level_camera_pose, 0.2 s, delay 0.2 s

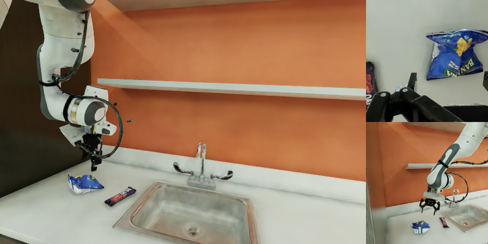R -390 323 741, -19 97 13, -76 -23 61, 88. Camera 454, 1 15 99, 100 -5 0
R402581435481597513424477561088

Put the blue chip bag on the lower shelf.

R400583437483598513424478561088
